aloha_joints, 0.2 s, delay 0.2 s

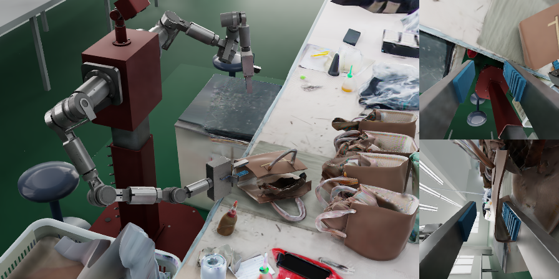R joints 125 -80 23 58 4 21 -65, 491 -24 145, 53 84 -6, 8 -11 -99, 38. L joints -147 -65 131 -116 -64 123 -87, 400 325 293, 15 -8 -98, 35 -93 13, 41. Camera 885 -1471 1295, -29 77 -56, 94 35 0
[-2.569, -1.132, 2.286, -2.025, -1.120, 2.146, -1.518, 0.55, 2.175, -1.388, 0.404, 1.016, 0.073, 0.362, -1.139, 0.52]

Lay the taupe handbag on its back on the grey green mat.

[-2.569, -1.132, 2.286, -2.025, -1.120, 2.146, -1.518, 0.55, 2.167, -1.310, 0.412, 1.150, 0.057, 0.300, -1.103, 0.55]
